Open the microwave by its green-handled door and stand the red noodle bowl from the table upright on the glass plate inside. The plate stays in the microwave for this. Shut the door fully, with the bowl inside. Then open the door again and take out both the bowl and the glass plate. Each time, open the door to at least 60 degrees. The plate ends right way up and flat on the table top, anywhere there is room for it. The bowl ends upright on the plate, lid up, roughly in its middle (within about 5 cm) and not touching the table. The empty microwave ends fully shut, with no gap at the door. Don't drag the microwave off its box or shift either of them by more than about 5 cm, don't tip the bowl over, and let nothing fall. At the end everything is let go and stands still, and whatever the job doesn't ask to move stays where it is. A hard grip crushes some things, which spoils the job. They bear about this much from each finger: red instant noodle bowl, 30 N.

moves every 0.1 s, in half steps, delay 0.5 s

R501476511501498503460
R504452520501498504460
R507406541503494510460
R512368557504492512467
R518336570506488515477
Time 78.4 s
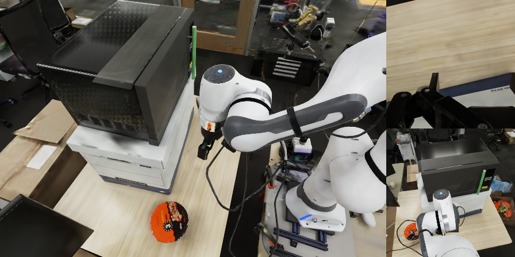C552 R516658348500600505451504413088e622546312

R523322575507488517486
R526318579507486517500
R526320579507486515500
R522324584506486515500
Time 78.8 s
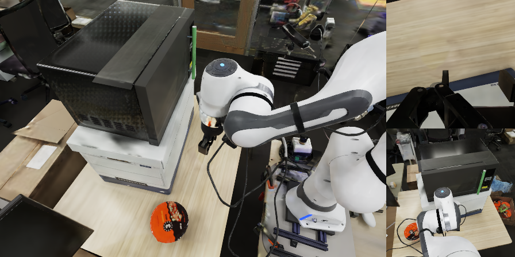C552 R515647353495600506453503412050e627547311

R516330588506486513500
R509338598506486513500
R502344606506486513500
R491352618506486513500
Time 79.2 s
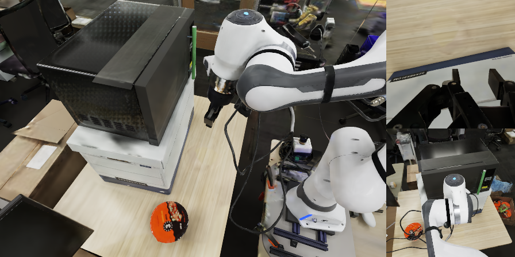C552 R517625362486599508457501410041e635548309

R482360627506486513500
R469370635504486512500
R456378639502486511500
R448394639502486511500
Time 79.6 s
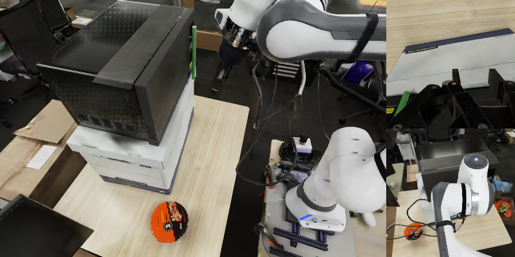C552 R519597377474596510463500407041e637549310

R445404636502486511500
R451426612502488507500
R457442589502490505500
R469460553502492501500
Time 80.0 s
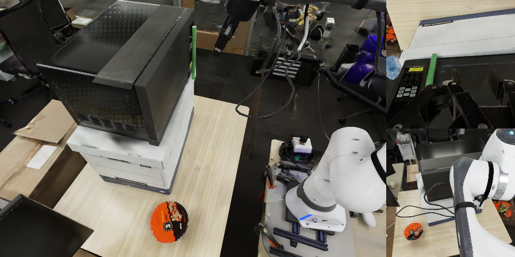C552 R518580394466593513467501406041e631547315

R478472526500494500500
R488480511
R493484502
R497486501
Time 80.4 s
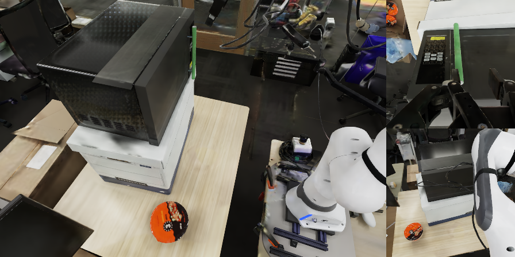C552 R512569413459591512471500404041e618546322

R498488499
R499492502
R499496502
hold
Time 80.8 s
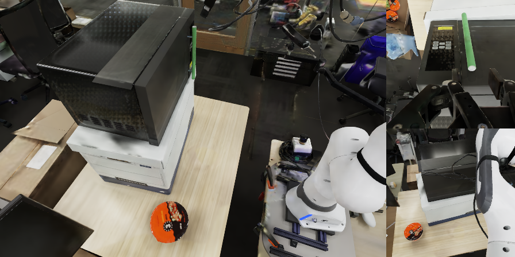C552 R510567416460591513471501404041e614546325

hold
hold
hold
hold
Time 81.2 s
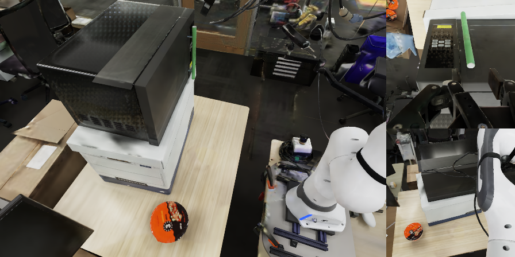C552 R510566416459591511473500404041e613546325

hold
R494516500
R485532499
R473562499
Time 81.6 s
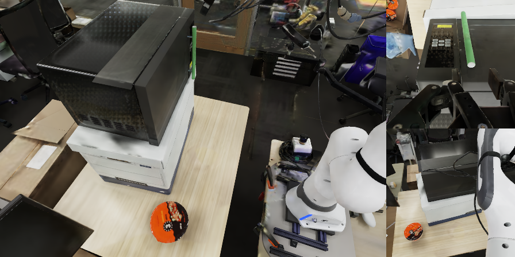C552 R509566416460591511473500404041e612546326

R461586502
R456594504
R457594502
R466574499
R475554498
R485530495502498505460
R491514495502498505460
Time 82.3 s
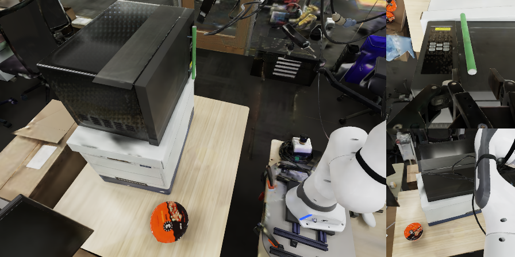C552 R505577416461592510473499404041e611546326

R493506496504500506463
R495504496504500506473
R495504496505500504482
R496504499505500504485
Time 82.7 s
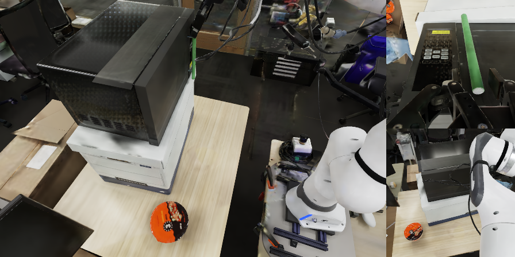C552 R501585417461592510474499404033e610546326

R496504499505500504485
R496504499503500503485
R498504499
R498504499
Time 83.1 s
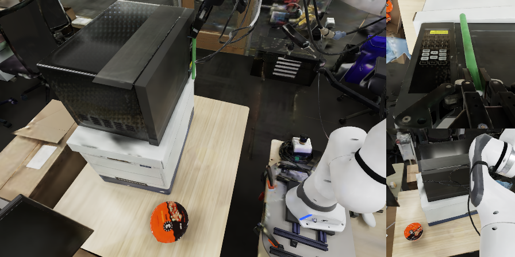C552 R501585416461591509474499403015e610546326

R498504499
R498504499
R508504494501504498490
R518504491501508498490
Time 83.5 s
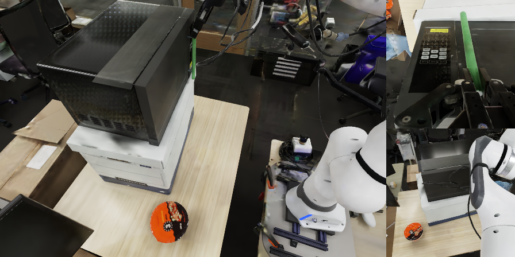C552 R501585416458590511474499403015e611546325

R538504481499516497490
R558504471497522497490
R600504448494536498490
R640504423492546497490
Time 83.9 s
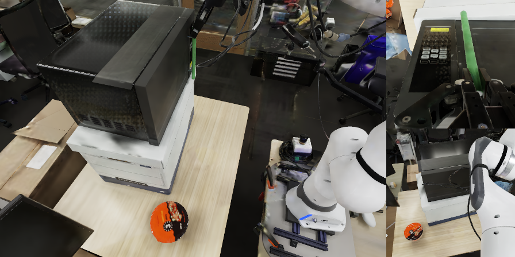C552 R501585416458590512474500404015e612546325

R677504391491554497490
R700504366489560496490
R692504346492562499490
R674502338494562500490
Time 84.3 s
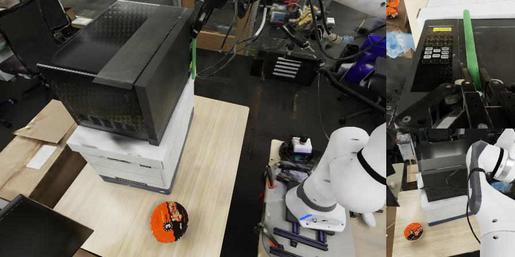C552 R503585416459589519463503407015e619546320

R649502331496562501490
R632502325495562502490
R611502318495562502490
R595502315497562503490
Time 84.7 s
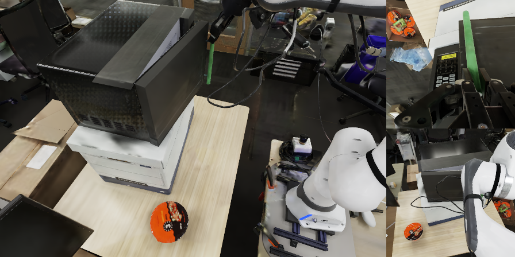C552 R523585404466590527441502419015e633549309

R576500310497562503490
R562500308496562505490
R543500307494562504490
R528500309494562506490
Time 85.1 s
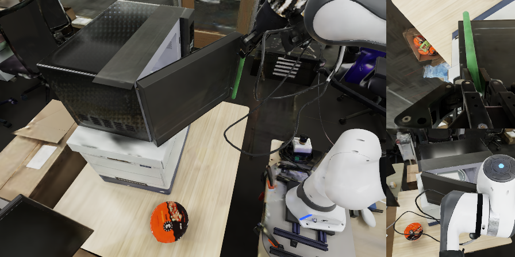C552 R545585379478590537416502446015e650561287

R510500317494560506490
R499500324492558506490
R490500355490548505490
R487500384486538504490
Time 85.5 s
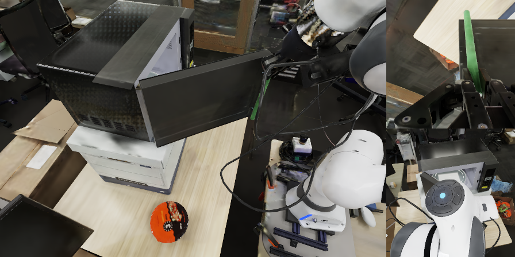C552 R555585352491589544403503474015e656573271

R489500427484524503490
R490500454484516503490
R493500470484510503490
R494500475484508503490
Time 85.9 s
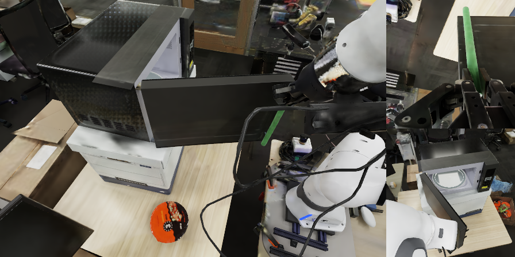C552 R556586331500588548400501498015e655580263

R493500477484508503490
R493500477484506503490
R493500477484506503490
R493500477484506503490
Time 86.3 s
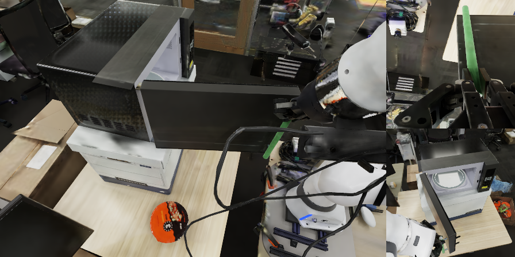C552 R555585325504587548400501506015e652582259

R493500477484506503490
R493500477484506503490
R493500477484506503490
R493500477484506503490
R493500477484506503490
R493500477484506503514
R493500477484506503513
R493500477484506503513
R498496480487506502505
R503490484491506501500
R508488488494504500500
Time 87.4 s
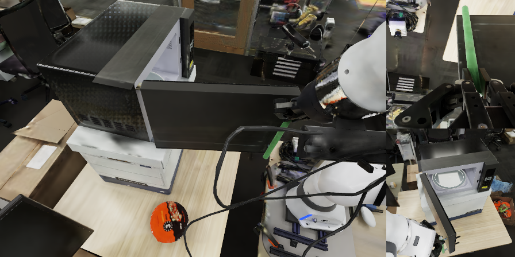C552 R555585325504587548400501506015e651582259

R509488492
R508492496
R505496498
hold
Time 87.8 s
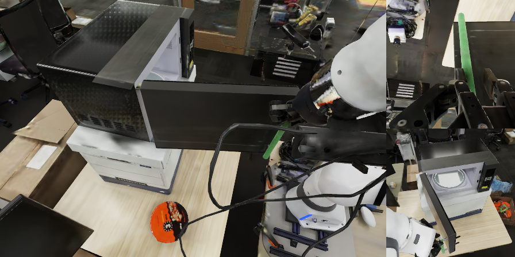C552 R553587323503590544400500508028e651580260

hold
R501478503500496500509
R502452505500494500509
R497408514501490503506
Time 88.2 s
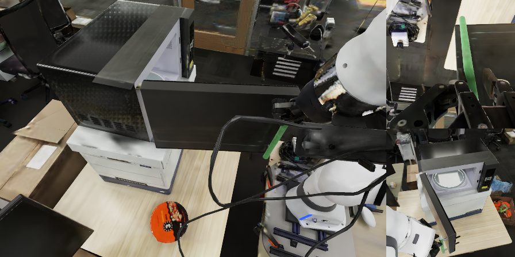C552 R554585322504591542400500509028e650579260

R495372526501488503500
R479370556503480510500
R461380582503472516500
R437422616497460528500
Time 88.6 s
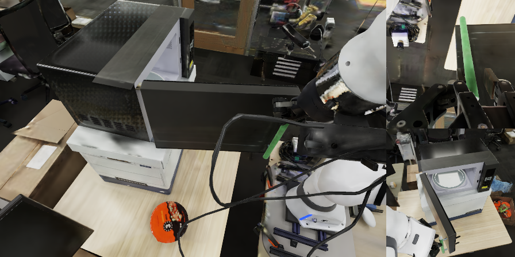C552 R554584321503591542400499509037e650578261

R420456642495448539500
R412508645484438545500
R410552634477432547500
R417596607473430548500
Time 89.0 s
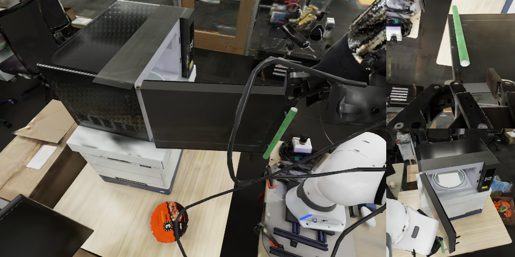C552 R552567326493591541400492502037e648573265

R423622583471430547500
R431648553472434550500
R438662534474438552500
R443672512475442555500
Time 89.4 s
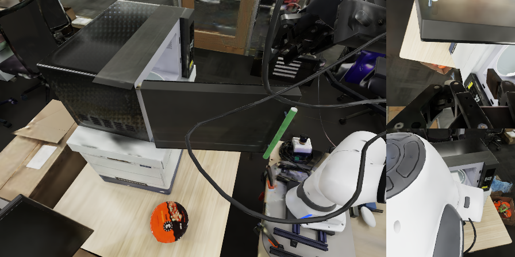C552 R541562348465589529407470480037e650566276

R448676497477446555500
R451676483477452555500
R452676475477456555500
R449674464476460553500
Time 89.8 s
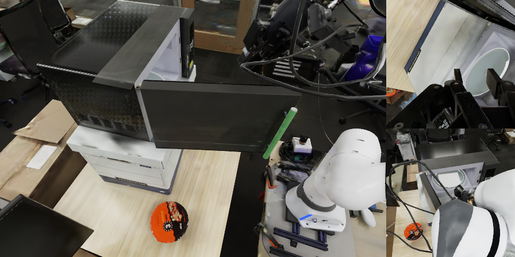C552 R531580362440580498427444462037e659564292

R447674457474460550500
R445670445475462542500
R440668439477464536500
R438662428480466527500
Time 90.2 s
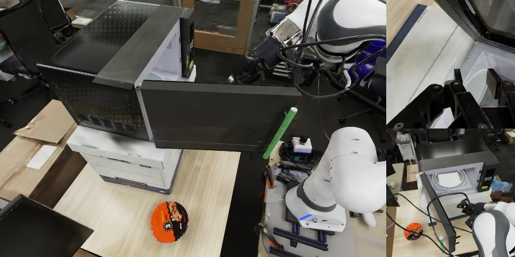C552 R524606364425559469455421458037e665565311

R434656420483468519500
R433642412489470509500
R432630403491470501500e364532644
R433614393498472493500e362526613
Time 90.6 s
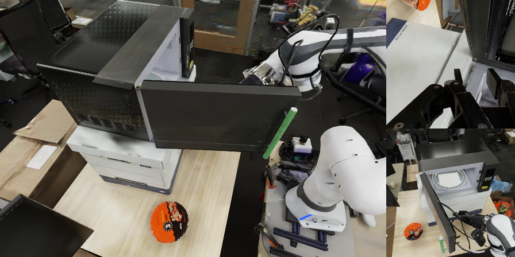C552 R517634358423531444485406469037e662568341

R434604384503472486500
R438592377509474480500
R442582374513476475500
R453566389513480475500
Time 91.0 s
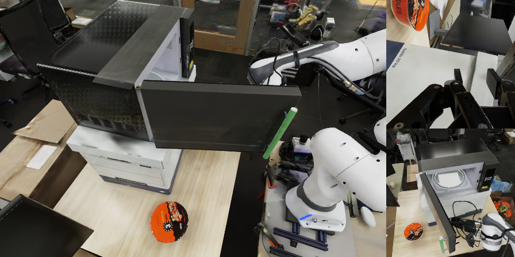C552 R509653348429521433493403478037e649572363

R467554404512484477500
R483540437510488482500
R498530461508492490500
R506524477504496493500
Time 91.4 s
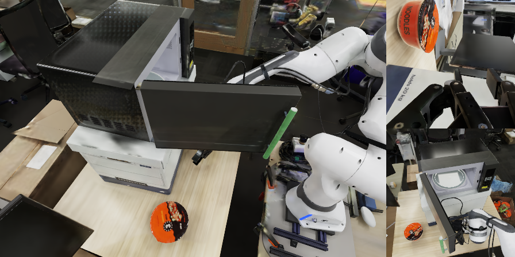C552 R499665333439526425488403477037e631575375

R509520480504498495500
R510518478
R511518474
R511516474
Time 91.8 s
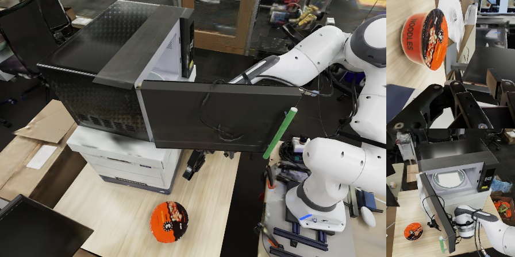C552 R494669324446534423481406472037e619573376

R508514477
R505508487
R502504494
hold
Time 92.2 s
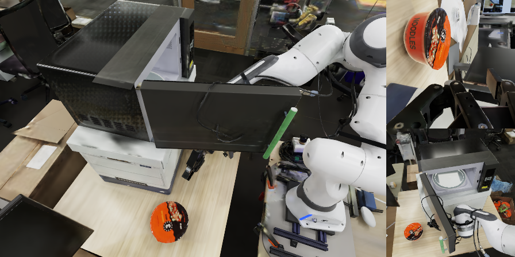C552 R494670324446535423481406471037e618572376

hold
hold
R497520497492500504500
R493542489487500508500
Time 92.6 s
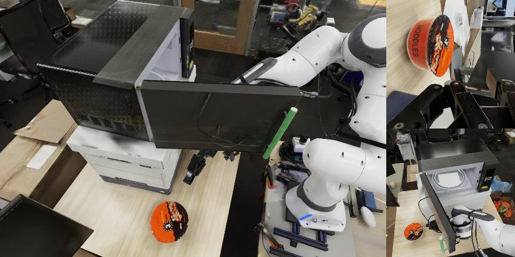C552 R495672321448536423480407470037e617572376

R488570479478500516500
R478588471471500524500
R468592464467502529500
R461590459465502528500
R455568457472502526500
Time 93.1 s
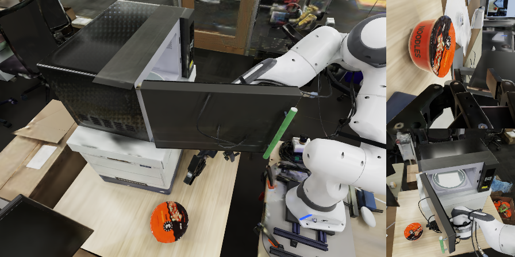C552 R496675321448536422478407471037e616576378

R453546458478502522500e482656553
R452524460486502516500
R456512462493502514500
R460504463498500512500
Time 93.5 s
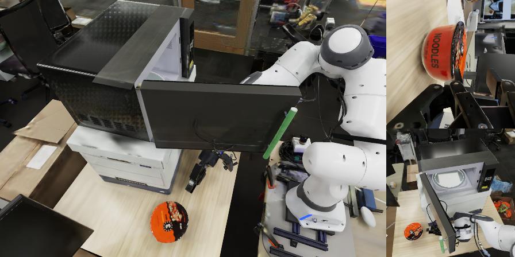C552 R496689317447524419485403482037e610590387

R464502462499500510500
R469498473499500508500
R474494483499500508500
R480492491499500508471
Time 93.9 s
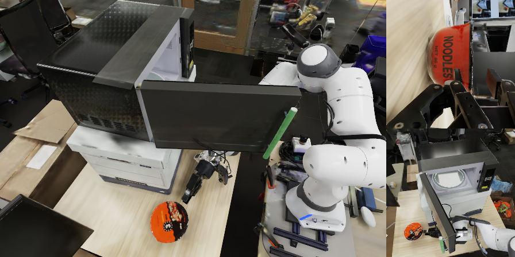C552 R491696311445513418490401491037e606607394

R482490496499502508471
R484490497499502508474
R485490495499502508484
R486490493499502508494
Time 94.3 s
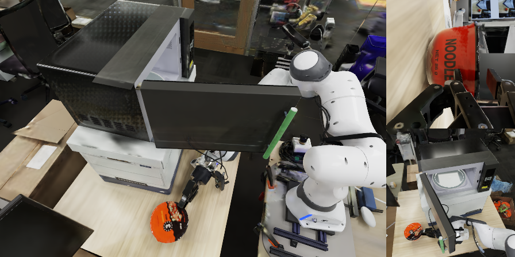C552 R488697306445513417490401491037e603612395

R489496496500502506500
R486486491500502506500
R483474488500502506500
R483458488497502508500
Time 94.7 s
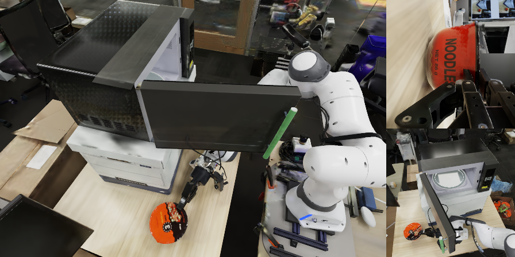C552 R487696306445512417491401491008e603613395

R486446487494502511500
R492440493490500511500e528514505
R499434497487502513500
R499442502488502511500
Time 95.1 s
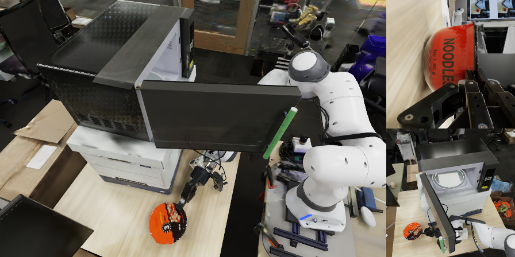C552 R486695305445512417492401491008e602613395

R501452503488502511500
R502462501489500509500
R501466496491500508500
R500466494491498508500
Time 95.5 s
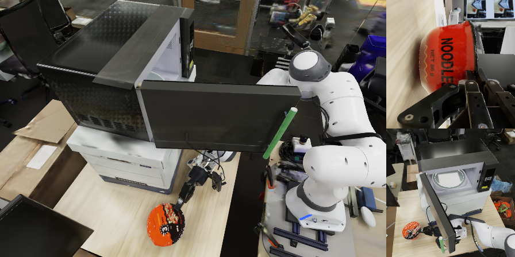C552 R485691304445510417494400492008e603613395

R500468494491498508500
R501472498493498508500
R500482500494500504500
R502490501
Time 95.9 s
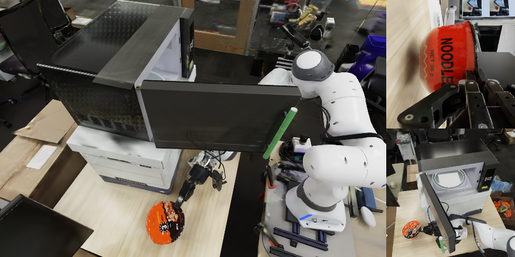C552 R485689305444508418495400494008e605613395

hold
hold
hold
hold
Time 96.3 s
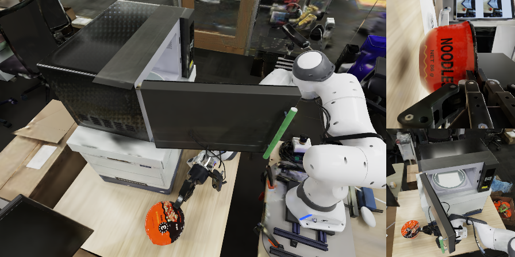C552 R485686304444504417497400497008e606614396

hold
hold
R514496513503496499500
R530488525504494499500
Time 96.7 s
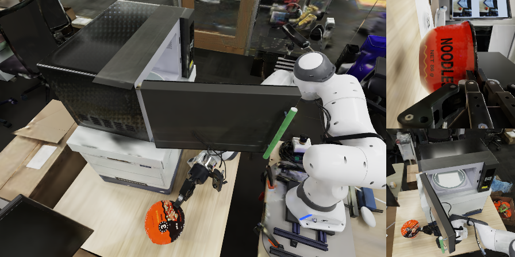C552 R485685304444503417498400498008e608615396

R556474551505492498500
R581464572508492496500
R604452593508492494500
R617446602511492493500
R617444608511498491500
R613444608511502491500e614370421
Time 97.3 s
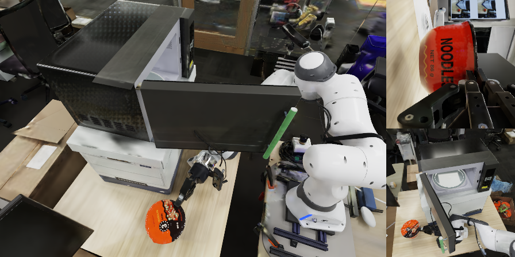C552 R487683306445502416499400499008e611612395

R599442612509512492500e613390412
R585438616504520493500
R570438621502530494500
R560438626501534496500
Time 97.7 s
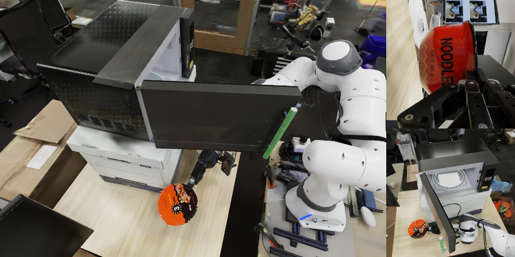C552 R502672324446502416500400498008e628598389

R553434628499538497500
R546430630497540501500e579458406
R542416624497540501500e569460403
R538402617495538502500
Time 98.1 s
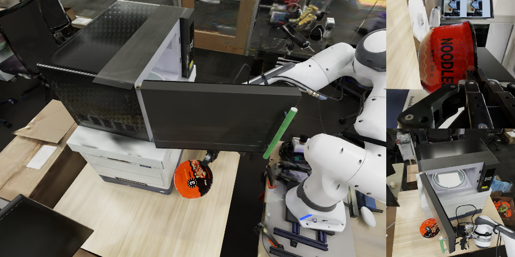C552 R514662343438504422498400496008e646586377

R533382596495534502500
R530370580495530502500
R520358558497524501500
R514354545498522499500
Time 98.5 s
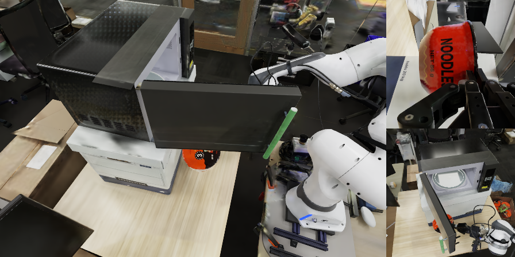C552 R521653360425504433498400497008e658580365

R497352535498520499500
R486354529496520501500
R466372524495518502500
R450386527496518505500
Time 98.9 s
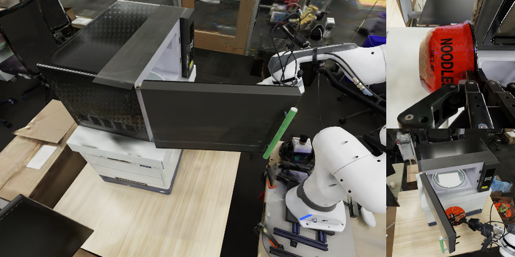C552 R526634374416501446500400498008e667576350

R429414535496520505500
R415436539496520505500
R388460542496520505500
R366476545496522505500
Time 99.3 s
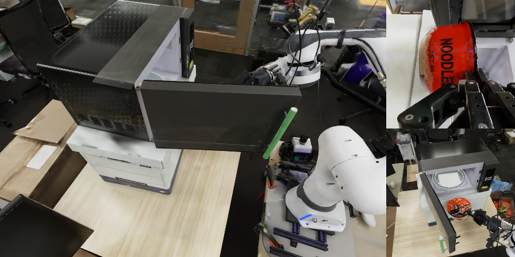C552 R525611377412503453498400498008e669572337

R345488551501522504500
R331496554503524503500
R329502562504524501500
R329504566504526499500
